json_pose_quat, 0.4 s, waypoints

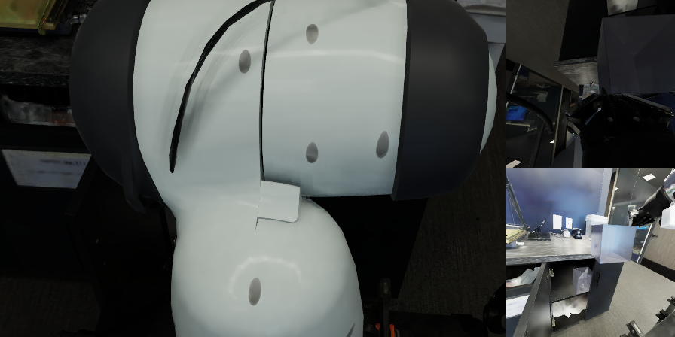R 575 19 565, 78 -11 -61, 12 99 -3, 4. Camera -194 -9 1245, 63 11 -77, 15 -99 -1
{"arm": {"position": [0.575, 0.019, 0.565], "rotation": [0.440, 0.047, 0.896, -0.038], "gripper": 0.004}}

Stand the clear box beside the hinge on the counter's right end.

{"arm": {"position": [0.695, -0.115, 0.591], "rotation": [0.464, 0.072, 0.882, -0.040], "gripper": 0.000}}
